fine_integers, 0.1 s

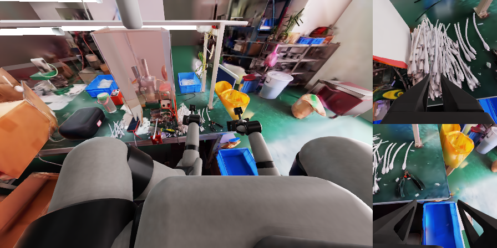R 569 -278 112, 74 -11 -66, 3 -98 20, 89. L 627 38 84, 71 7 -70, -5 -99 -15, 23. Base. Camera 65 59 630, 70 0 -72, 0 -100 0
56905,-27822,11187,27109,1642,11977,8909,62694,3818,8410,-27894,1537,-11518,2277,0,0,0

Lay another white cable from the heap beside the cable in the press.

56904,-27820,11201,27116,1638,11960,8909,62814,3748,7341,-27934,1625,-11415,2291,-1,0,0
